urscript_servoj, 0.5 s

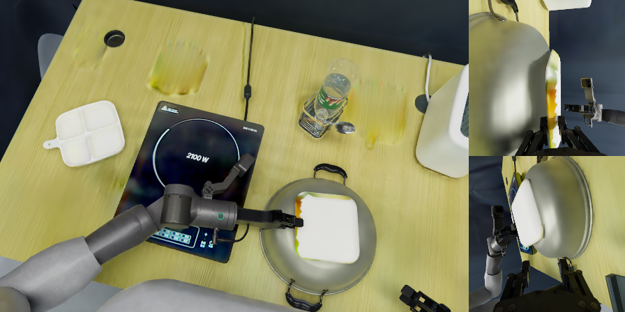R joints -51 102 -31 -98 129 5 63, 213 -303 130, 46 81 -38, -18 -33 -93, 41. L joints -4 32 41 -97 -109 40 3, 302 -71 110, 17 -95 -27, 6 -27 96, 15. Camera 131 21 884, 34 9 -93, 25 -97 0
servoj([-0.8877, 1.7766, -0.5431, -1.7177, 2.2599, 0.0926, 1.0965]) # right
rq_move(112) # right
servoj([-0.0728, 0.5514, 0.7237, -1.7007, -1.9064, 0.6905, 0.0481]) # left
rq_move(203) # left

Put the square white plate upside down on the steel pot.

rq_move(113) # right
servoj([-0.1024, 0.5544, 0.7236, -1.7915, -1.9986, 0.6584, 0.3204]) # left
rq_move(190) # left
